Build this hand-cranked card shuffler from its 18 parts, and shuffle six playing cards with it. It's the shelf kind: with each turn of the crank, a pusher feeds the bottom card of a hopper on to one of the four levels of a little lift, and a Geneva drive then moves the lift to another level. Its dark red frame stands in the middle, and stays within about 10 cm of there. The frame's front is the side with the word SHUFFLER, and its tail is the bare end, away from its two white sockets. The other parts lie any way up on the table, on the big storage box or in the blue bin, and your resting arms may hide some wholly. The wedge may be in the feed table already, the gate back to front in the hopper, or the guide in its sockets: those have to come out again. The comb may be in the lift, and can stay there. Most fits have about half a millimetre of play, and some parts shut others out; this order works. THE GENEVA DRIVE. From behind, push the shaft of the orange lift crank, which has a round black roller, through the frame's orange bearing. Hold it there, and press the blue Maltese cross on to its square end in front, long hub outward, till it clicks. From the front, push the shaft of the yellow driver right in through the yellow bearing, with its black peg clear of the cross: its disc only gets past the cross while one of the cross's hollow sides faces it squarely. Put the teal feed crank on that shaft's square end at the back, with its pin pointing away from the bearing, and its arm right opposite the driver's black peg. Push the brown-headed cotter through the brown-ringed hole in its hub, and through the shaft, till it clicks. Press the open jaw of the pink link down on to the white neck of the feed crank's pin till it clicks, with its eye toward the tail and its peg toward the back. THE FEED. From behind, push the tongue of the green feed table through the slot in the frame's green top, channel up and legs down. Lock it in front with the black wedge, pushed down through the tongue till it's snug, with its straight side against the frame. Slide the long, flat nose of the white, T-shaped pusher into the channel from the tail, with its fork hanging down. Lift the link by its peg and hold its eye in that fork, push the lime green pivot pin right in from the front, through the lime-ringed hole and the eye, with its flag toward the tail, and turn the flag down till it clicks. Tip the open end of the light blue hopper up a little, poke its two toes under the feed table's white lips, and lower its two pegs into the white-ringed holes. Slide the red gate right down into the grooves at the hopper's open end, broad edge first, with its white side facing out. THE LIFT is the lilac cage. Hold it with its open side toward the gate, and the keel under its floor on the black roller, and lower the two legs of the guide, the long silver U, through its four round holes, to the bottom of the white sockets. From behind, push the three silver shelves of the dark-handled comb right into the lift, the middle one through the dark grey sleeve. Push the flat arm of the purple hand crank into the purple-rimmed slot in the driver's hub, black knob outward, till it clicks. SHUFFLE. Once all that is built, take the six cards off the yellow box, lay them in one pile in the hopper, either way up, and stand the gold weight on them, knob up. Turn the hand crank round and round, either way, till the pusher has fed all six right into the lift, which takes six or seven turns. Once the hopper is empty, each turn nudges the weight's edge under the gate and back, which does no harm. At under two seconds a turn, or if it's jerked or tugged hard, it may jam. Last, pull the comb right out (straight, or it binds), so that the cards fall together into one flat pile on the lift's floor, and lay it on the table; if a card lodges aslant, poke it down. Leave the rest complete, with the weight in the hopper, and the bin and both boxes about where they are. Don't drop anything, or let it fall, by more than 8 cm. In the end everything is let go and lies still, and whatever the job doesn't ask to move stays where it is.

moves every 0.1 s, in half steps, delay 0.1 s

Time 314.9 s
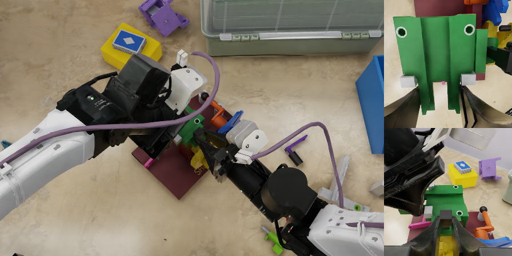C570 R504674311431498572572500569016 L485685315534588534570500429052

R499566488487494486500
R502570488486494484500
R502574488483494482500
R503574486482494479500
R503576486480494478500
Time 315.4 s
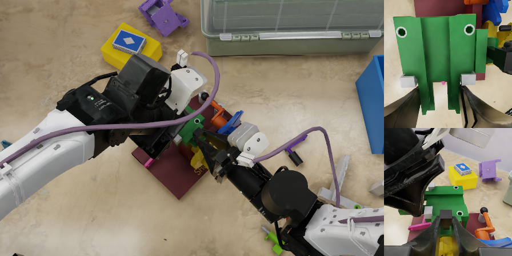C570 R503674311431495572572500569016 L485685315534588534570500429052

R503576486480492478500
R503574486480494478500
R499556488486492484500
R498536492490492490500
R496528491491492491500
R495522493492492494500
R495522493492492494500
R495522493492492494500
R495522493492492494500
R495522493492492494500
R495522493492494494500
R495520493492494494500
R495520493494496494500
